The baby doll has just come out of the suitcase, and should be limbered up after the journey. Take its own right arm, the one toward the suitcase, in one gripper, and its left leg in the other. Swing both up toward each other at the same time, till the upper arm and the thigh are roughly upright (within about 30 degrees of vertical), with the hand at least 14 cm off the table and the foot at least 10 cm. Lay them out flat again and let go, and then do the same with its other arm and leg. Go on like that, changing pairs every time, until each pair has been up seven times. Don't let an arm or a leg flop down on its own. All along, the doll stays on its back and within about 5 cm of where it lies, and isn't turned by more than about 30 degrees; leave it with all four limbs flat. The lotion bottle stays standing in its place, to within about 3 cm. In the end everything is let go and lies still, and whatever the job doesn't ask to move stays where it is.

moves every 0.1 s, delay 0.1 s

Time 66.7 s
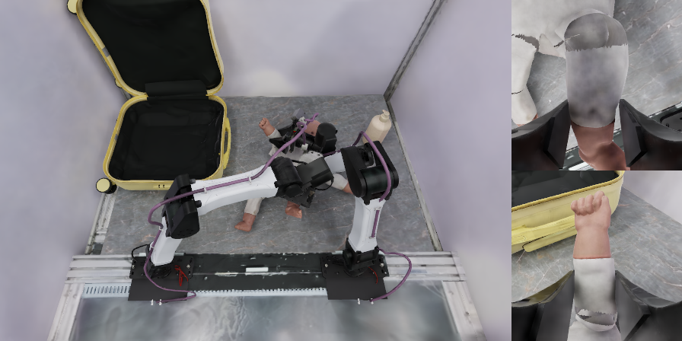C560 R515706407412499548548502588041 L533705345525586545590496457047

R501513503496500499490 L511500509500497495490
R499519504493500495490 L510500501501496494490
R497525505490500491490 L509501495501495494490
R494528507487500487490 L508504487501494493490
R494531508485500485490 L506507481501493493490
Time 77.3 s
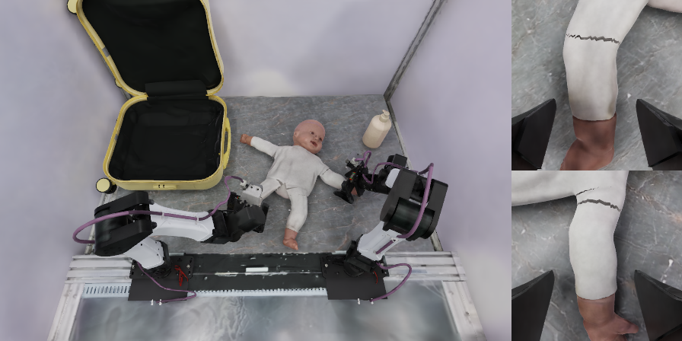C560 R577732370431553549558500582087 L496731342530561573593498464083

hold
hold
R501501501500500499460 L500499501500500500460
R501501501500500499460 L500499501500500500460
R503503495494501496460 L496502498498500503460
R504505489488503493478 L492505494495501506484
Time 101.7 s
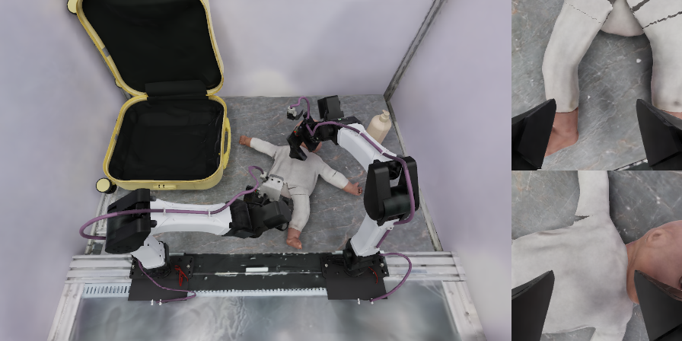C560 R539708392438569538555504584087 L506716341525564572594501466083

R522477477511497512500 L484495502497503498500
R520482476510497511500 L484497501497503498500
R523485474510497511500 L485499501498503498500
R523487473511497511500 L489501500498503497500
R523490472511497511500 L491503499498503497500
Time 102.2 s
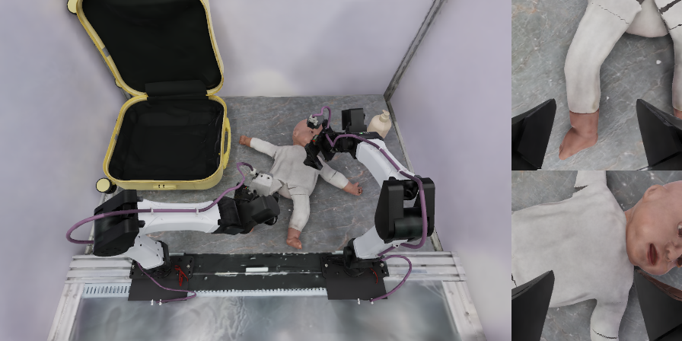C560 R549708385434562543556502583087 L501717343525564573594500467083

R525493472511497510500 L494506498498503498500
R524495474513497510500 L498507498498503497500
R520497476512496510500 L500507497498503497500
R521503477512497509500 L500510496498503497500
R520505479512497508500 L501512496497503498500
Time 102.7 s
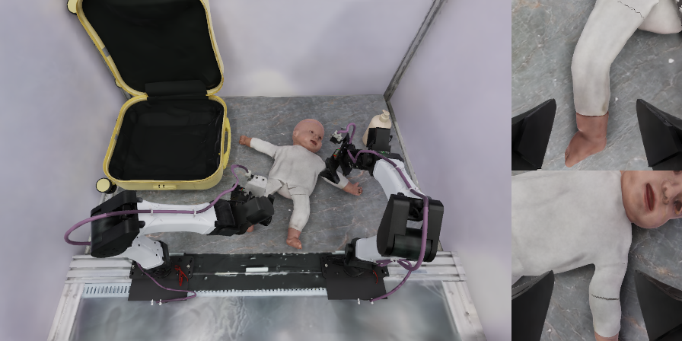C560 R564713376433554550560500580087 L498721344526563573594499467083

R517506481511497507500 L501513496497503499500
R516511483510497506500 L501514496497503500500
R513514486510497505500 L500516495497503500500
R510518487507497505500 L499516495497503501500
R507520490505498505500 L500514495497503501500
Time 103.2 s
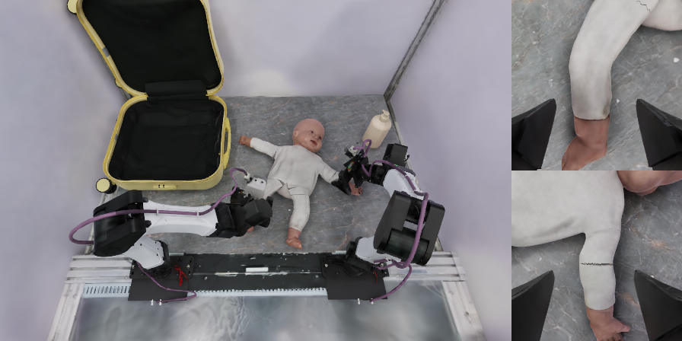C560 R574722371433551555562497578087 L498726344526563573595499467083

R504515495504498505500 L501512495497503501500
R502511498504498505500 L500510495497503501500
R501508499504498506500 L499510495497503501500
R498503498504498506500 L499508495497503501500
R497500498504499506500 L499508495497503501500
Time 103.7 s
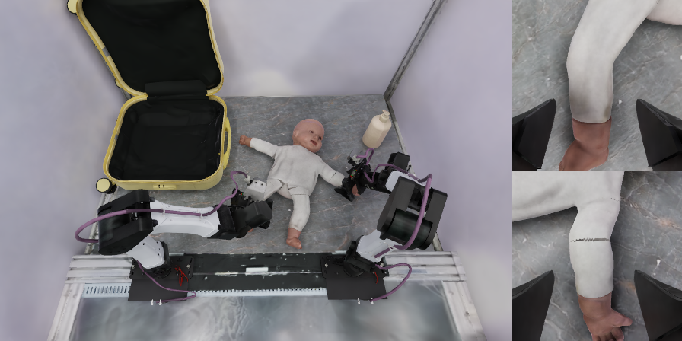C560 R578729371434552554562497578087 L498728344526563573595499467083

R495498498503499506500 L498508494497503501500
R495499498502499507500 L498508494497503502500
R495502497501500508500 L497509494496503502500
R495500497502500508500 L498508495496503502500
R495497498502500507500 L497508494496503502500
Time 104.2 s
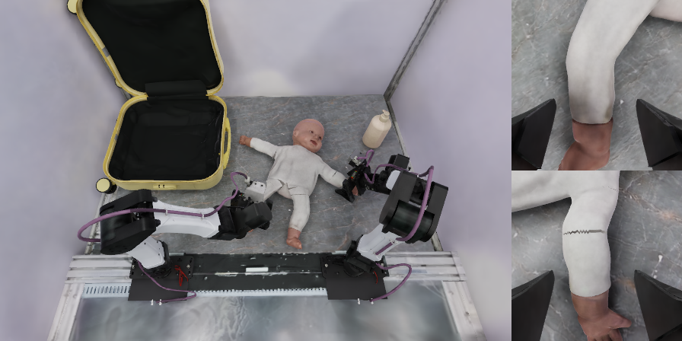C560 R579732372434552554562499578087 L498729344526563573595499467083

R493496496501500508500 L497508494496503502500
R492495495501499508500 L497508494496503502500
R492494496501499508500 L497507494496503502500
R492492496502499507500 L498506494497503502500
R493490497503500507500 L498505495497503502500
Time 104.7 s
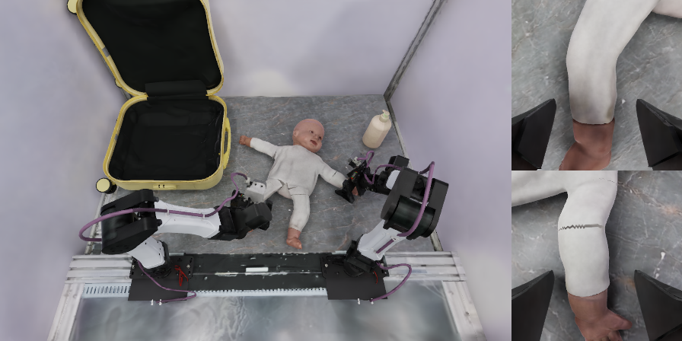C560 R579734372433552553562500578087 L498730343526564573595499467083

R493489497503500507500 L498505495497503502500
R493489497503500507500 L498504495497503502500
R493490496502499506500 L498503496497502501500
R493492497502499505500 L498502497
R495493498501500503500 L498501499
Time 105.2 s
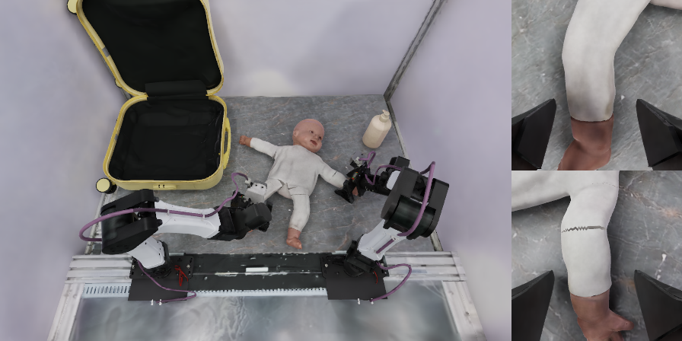C560 R578732371431548554562501578087 L498732342527566570594499465083

R497495498 L498500499
R499498498 L498499500
L498499500
R500502499 L499498500
R500502499 L500498501
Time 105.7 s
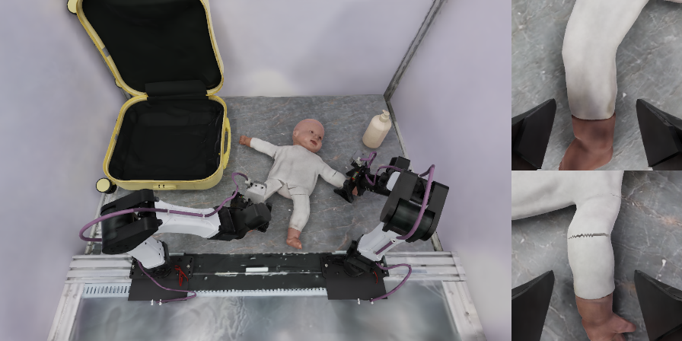C560 R577731371430546555562501578087 L497732342526567570594500465083

R500502499 L500498501
R500502499 L501497501
R500502499 L501497501
R500502499 L501497500
L501497501
L501498501
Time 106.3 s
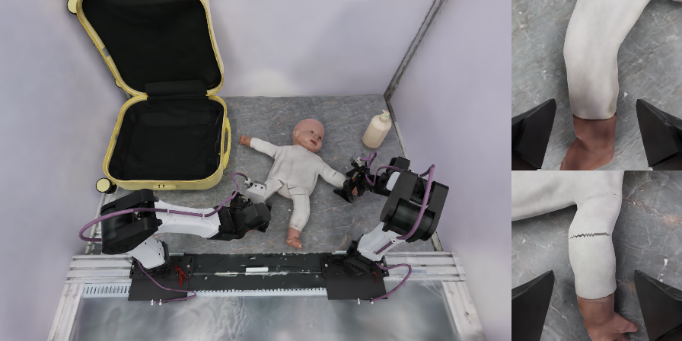C560 R577731371430546555562502578087 L497732342526567570594500465083

hold
hold
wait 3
R501501500500500499460 L501499500501500500460
R501501500500500499460 L501500500501500500460
R502504495494501497460 L496502498499500503460
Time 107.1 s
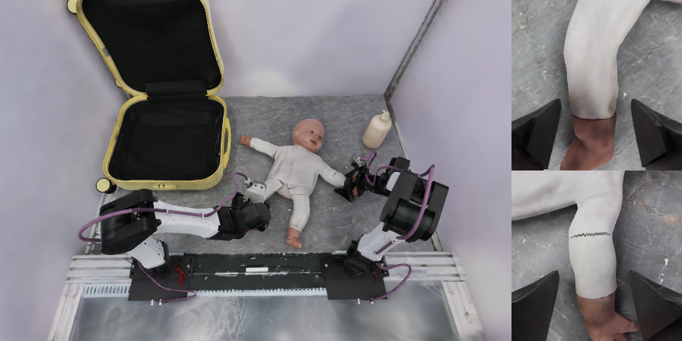C560 R577731371430546555562502578049 L497732342527567570594500465046

R502507490489502495478 L492504495496500506484
R503502488484503490482 L489501493493501508486
R507497489481504485486 L487499491491501511486
R510489494481504481488 L486496490489501512487
R511484499483503480488 L487494490489501512490
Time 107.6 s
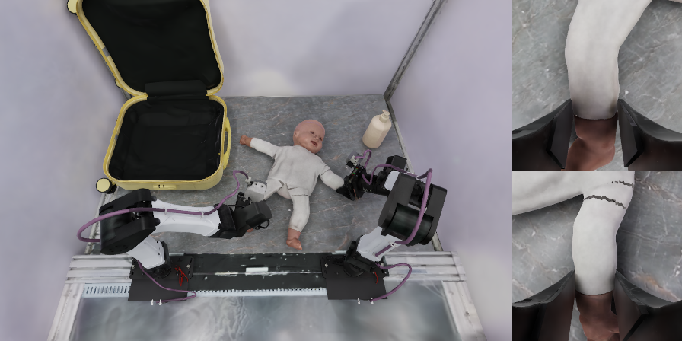C560 R576731367435560547563508577039 L496730342524570567594502465044

R510482502484503479488 L487492491488501512490
R510482503486503479490 L487491491489501512490
R509481504487503478490 L487489491489500512490
R508479506488502478490 L487488491489500511490
R507478508489502478490 L488486492489500511490
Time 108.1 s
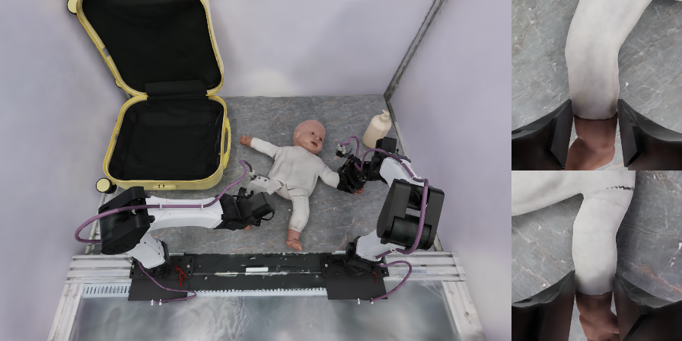C560 R575726367450580533565510575039 L495725341518578560593506464044

R507477510490501478490 L489486493489500511490
R506478513491500478490 L492483496490500511490
R507480516491500477490 L495482498490501510490
R506481518492500477490 L499481502491501509490
R504481519493499477490 L502479505493501508490
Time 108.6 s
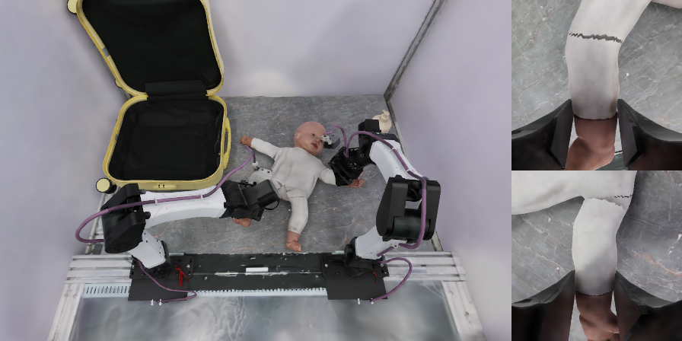C560 R572719368469594515566510575039 L495716342512585552593509463044

R503482519493499477490 L506477508495501506490
R501482520493498478490 L509477512497501504490
R499483520493498478490 L513478516498501503490
R497483520493498479490 L517479519
R495485521494497480490 L520482523500501501490
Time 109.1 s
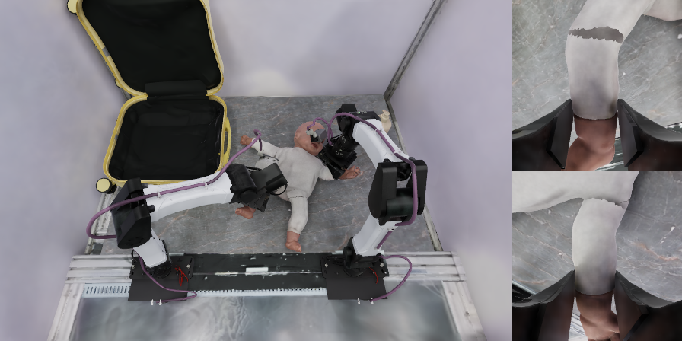C560 R569714371489599499565508575040 L499708346509587548592511463044

R493486522494497480490 L523485525
R492489523495497482490 L524490526502501499490
R491491525497497484490 L525494526
R491495525500498488490 L523498523
R492498525502498490490 L521500520501501499490
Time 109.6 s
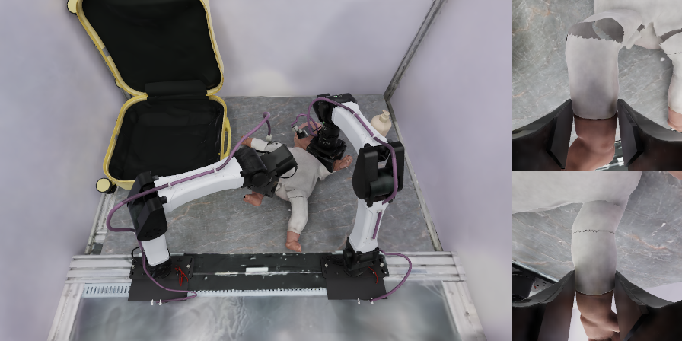C560 R564711376504599488563507578040 L505703354509587549593510464044

R493500525505499493490 L517502515
R494502526507499495490 L515502511500501499490
R495504528510498499490 L511502505501500498490
R494505531513497502490 L508502501501499497490
R496506532517496507490 L502503493501498497490
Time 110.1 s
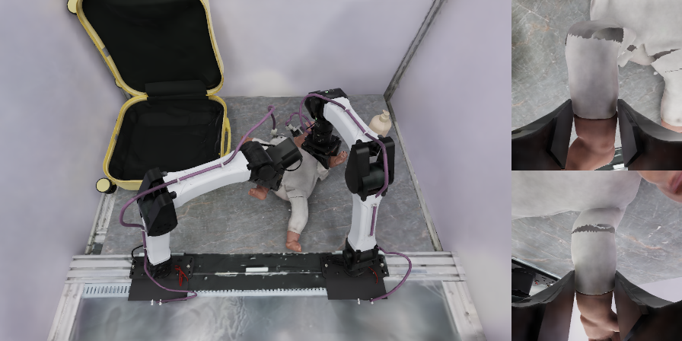C560 R562710378506599486562507578040 L507703357509586550593510465044

R496506533522494512490 L497505487502497496490
R500507530525493517490 L491509480502496495490
R506506525526494520490 L487513474501495496490
R511505521525494520490 L488518474501494496490
R514505518525493519490 L492523476502494495490
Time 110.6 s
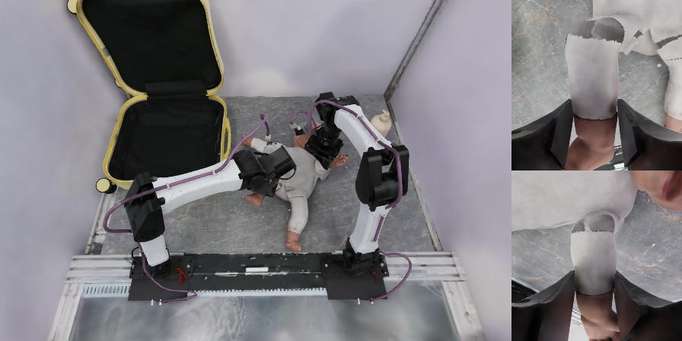C560 R563712377483598505558506581040 L502706350511585552594508467044

R517507516525492518490 L497528482503494494490
R520509515525491517490 L501531486505495492490
R522513514524491517490 L507530492507496491490
R523516514524491516490 L511527497510497488490
R521520515524492515490 L516520503512497486490
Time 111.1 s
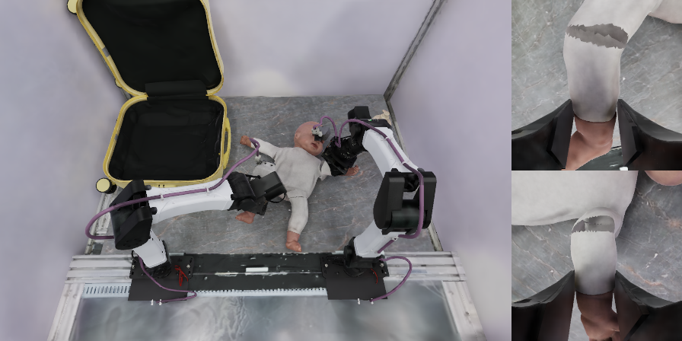C560 R571716372459589521556506583040 L496720341509584553594510468043

R518522517525493515490 L519515507514497484490
R512518522527494516490 L522509511516497483490
R506511526529494518490 L522505512516498483490
R502504528530494519490 L522503511516498483490
R501500528530494520490 L521502511516498483490
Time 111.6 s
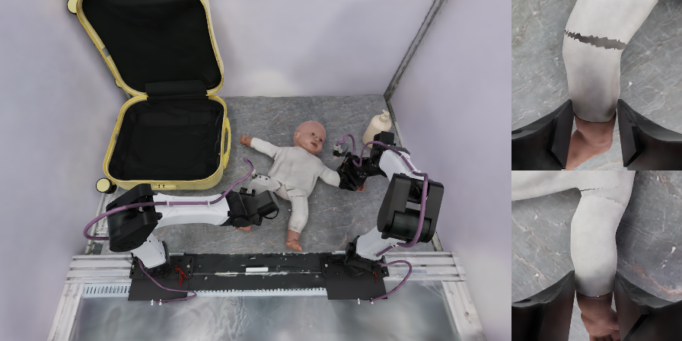C560 R577727368445577532557506582040 L495729341514578560595507469043

R502502526527495518490 L519501510514498485490
R502503524525496516490 L517500509513498487490
R501500522521496511490 L516500508509498489490
R501499519517497508490 L514502506507498490490
R501498516514497506490 L512504505505498492490
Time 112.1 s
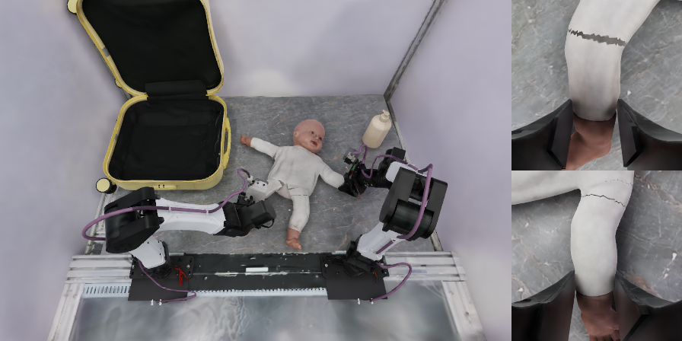C560 R578732369434561543557505582040 L496731342519570568595504469043

R501500514513497505490 L511506503504499492490
R501500512512497505490 L510507502503499493490
R501502509509498504490 L508508501501499494490
R501504507507498503490 L506509499500499496490
R501506505505499502490 L504510498499499497490
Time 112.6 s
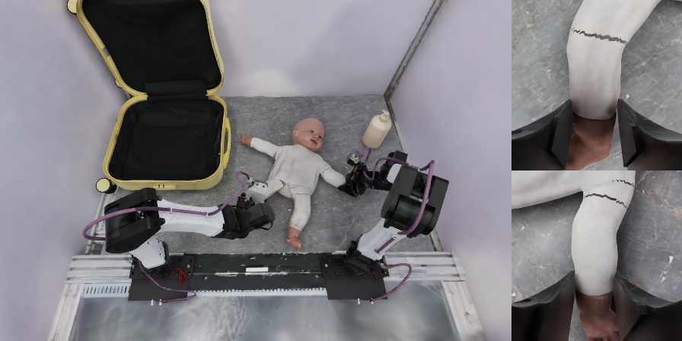C560 R578732370431556546557504582040 L497731342521568571595503468043

R501506504504499501490 L504510497499499497490
R502506504504499501490 L504510498499499497490
R502506504503499500490 L504510498499498497490
R501506504503498500490 L503510498499498497490
R502506504503498500490 L503510497499498497490
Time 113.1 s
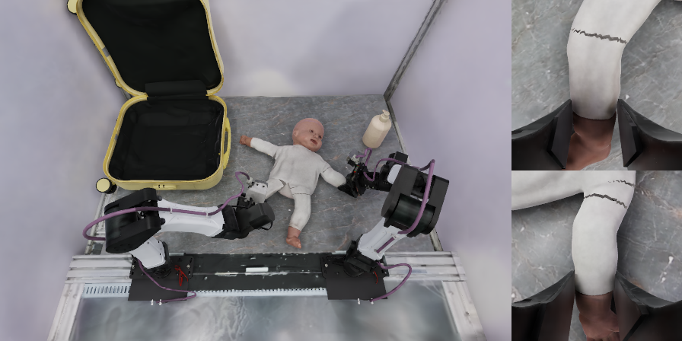C560 R578733370430555546557504582040 L497731342521568571595503468043

R502506504503499500490 L503510498499498497490
R502505504503499500490 L503510498499498497490
R502505504502499499490 L503510498499498497490
R502505503 L503510498499498497490
R502491503502499499540 L503496498499498497540
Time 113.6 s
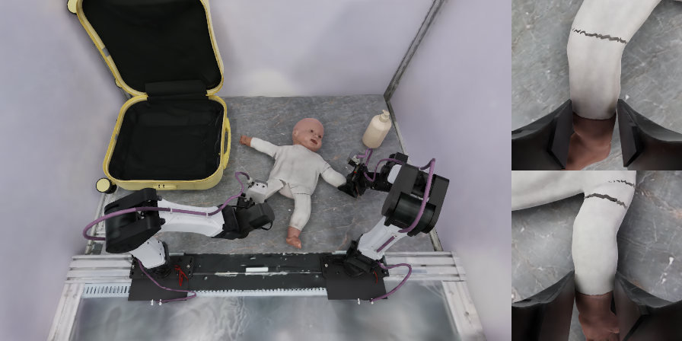C560 R578733371430554547557504582040 L497732343521567571595503468043

R502477504502499498540 L503483498499498498540
R498468502498500499540 L500481497498498499534
R495460503494502499512 L499479497498499500500
R489454511494503498508 L500479498
R482454514493503497500 L499482497498499501500
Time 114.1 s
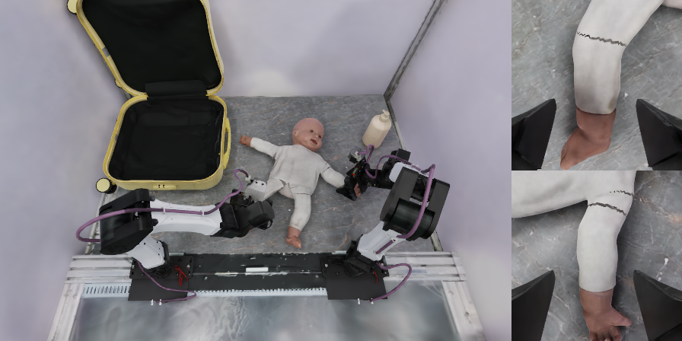C560 R575724371430556545557506582087 L496726342521568570595503469083

R482461513493503497500 L501484497
R480463517494503496500 L506481496
R478465521495504495500 L510479496499499498500
R480470520497503495500 L511480496
R476470523498503495500 L515482495500500497500
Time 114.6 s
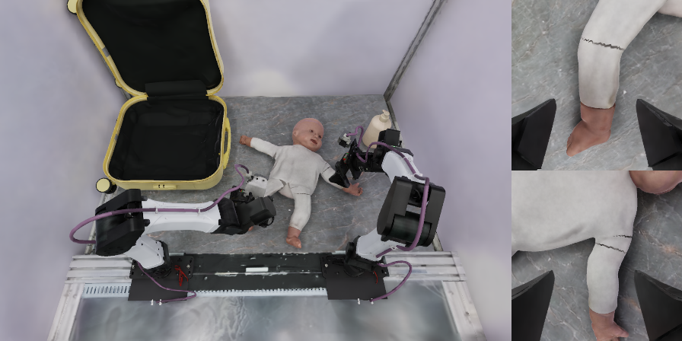C560 R566715376432562539556509582087 L497721342520569570595503470083

R475471525498504495500 L518483493
R474471527498503494500 L520485493501501497500
R468474529498502494500 L522487493
R468481529497502495500 L521494493
R467486528495502495500 L521497493501500500500
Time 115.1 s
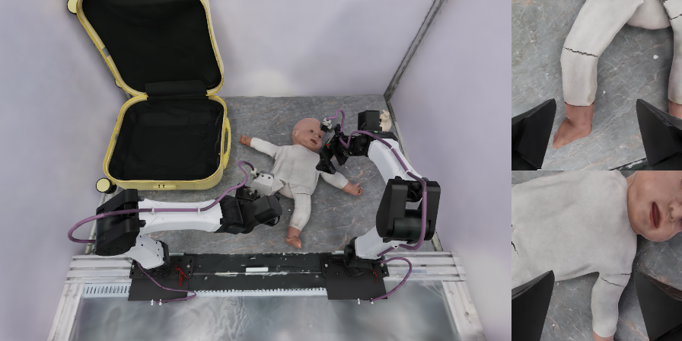C560 R552708385435567535554508584087 L504715340525567570595499467083

R465488528495501495500 L524498493
R464487529496501494500 L525497493502500500500
R469488526497501495500 L524497494
R468491525497501495500 L525498493502500499500
R468493525497501495500 L526499492502500499500
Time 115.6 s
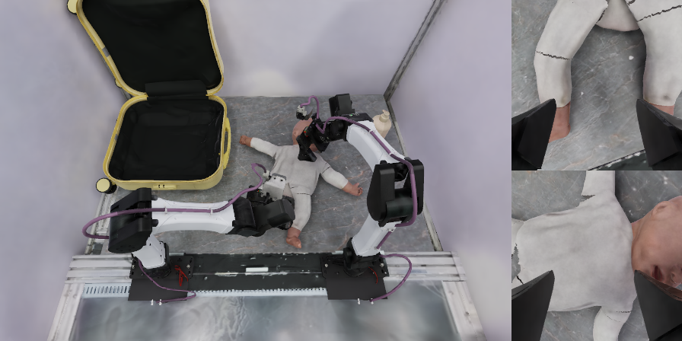C560 R539706392437572529551511585087 L512714338527567569594499465083

R474493522498501496500 L523499494
R470494522498500496500 L527500493502501499500
R469495522497500496500 L529500492
R465496526497500495500 L534502490502502499500
R463500525497500495500 L538503489502502498500
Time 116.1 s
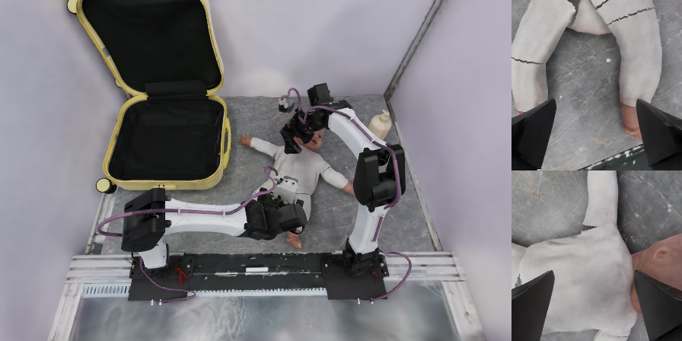C560 R525707401440577523549512586087 L523714335530566569592497462083

R466503521497500495500 L535507489502502498500
R469504520497501495500 L536509491503501497500
R471505521497501495500 L530514493503500496500
R471507520498501496500 L524519495502499495500
R472510519498500496500 L516521497502499495500
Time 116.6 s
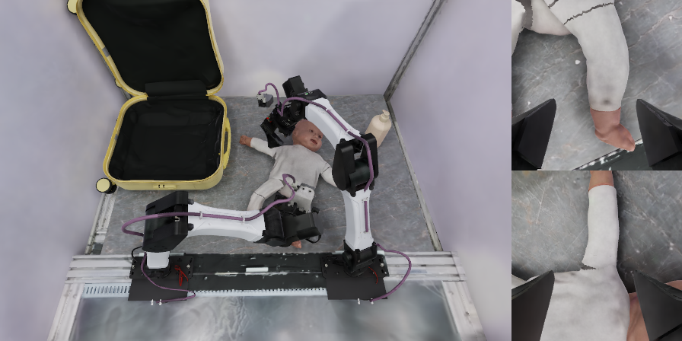C560 R513712408443580518547514587087 L532719332532565568591498459083

R473513518498500496500 L512522499502498496500
R472516521501501498500 L507524499502498498500
R473519522 L503526498
R478516517503501499500 L502523498
R481514518505501501500 L501520498
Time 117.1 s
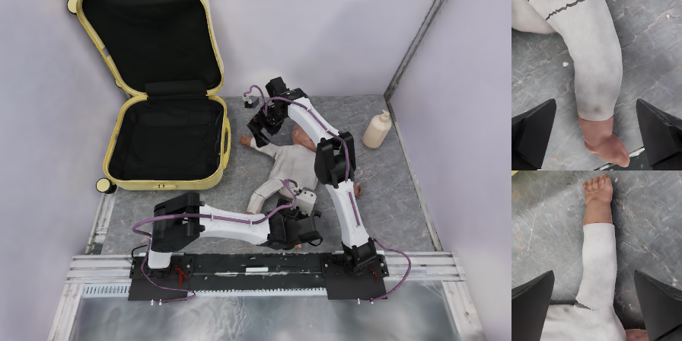C560 R503722414445582514546515588087 L533725332534564569591496459083

R485512515506501501500 L502517498
R486510515506502502500 L502517498
R487510513506502502500 L501516498
R491515507503501501500 L500516498501499501500
R494516504 L499515497
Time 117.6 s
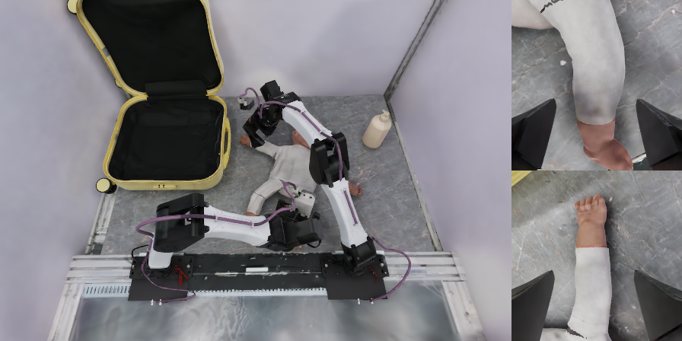C560 R500727416444581516546514588087 L534727332534564569591495459083

R495513503 L499514497
R495510504502501500500 L499515497
R495507504 L499515497
R495502504502501500500 L499515497
R496504501 L498514497501499502500
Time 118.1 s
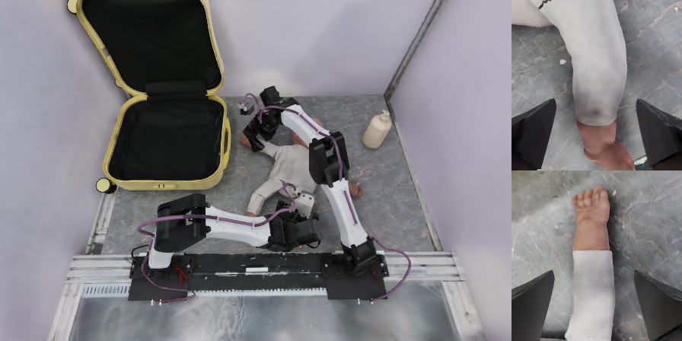C560 R500731416445582515546514588087 L534729332534564569591495459083

R496505500501501499500 L498514497
R496504500 L499513497
R495497503 L499512497
R495496504 L499512497
R496496505 L499511497
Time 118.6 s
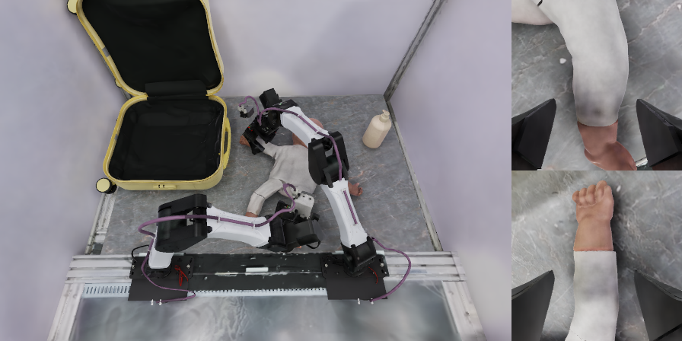C560 R501733414446583514546515588087 L533730332534564569591496459083

R496496505 L499510498
R496496504 L499506498
R497496504
R498496503 L501498501
R499497503 L501498501
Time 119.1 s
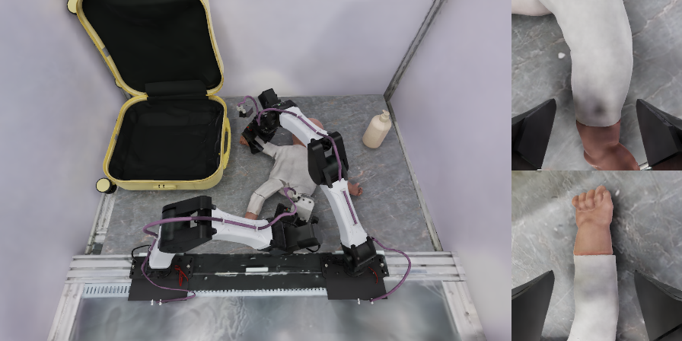C560 R500733415446583516546514587087 L533732331532564570592497460083

R500497502
R500497501
R500497501
R500497501
R500497501
R500497501
R500497501
R500497501
R500497501
R500497501
R500498501
R500498501
R500498500
R500498500
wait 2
R500499500500500500460 L500500500500500500460
R500499500500500500460 L500500500500500500460
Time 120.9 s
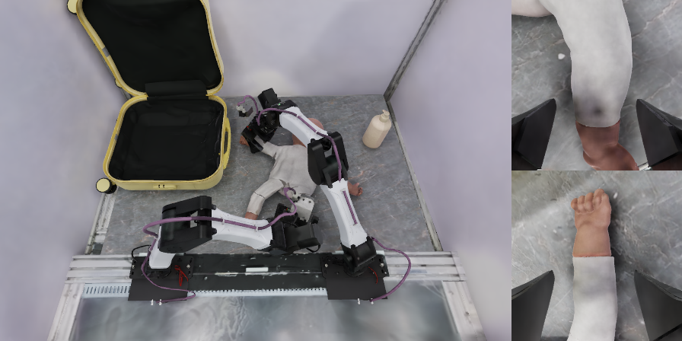C560 R499732416446582516547513587063 L533732332532564570592497460060

R493492506504499505460 L497501497497500502460
R487486513508499510478 L493503495495500504481
R484475514512498516482 L491501493491501506482
R480464516517498523486 L489498491488501507482
R481455513519497527486 L489495489486502507490
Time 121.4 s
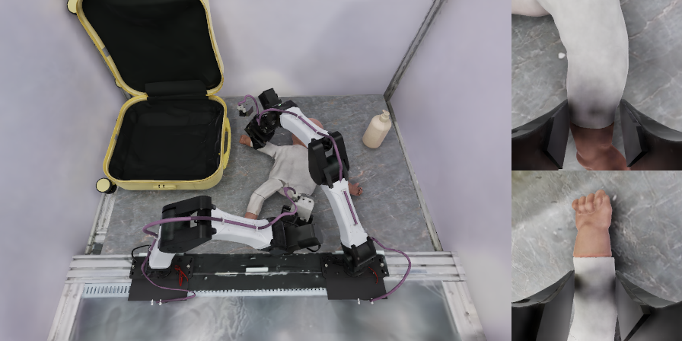C560 R499732416442579519546513588041 L533732331531566569592497461048

R482449512521497529486 L489492487485502507490
R485445509521496529490 L488489487485503507490
R488444506521496529490 L487486487485503507490
R492445503520495528490 L486483488485503507490
R495446501520495527490 L486481488485502507490
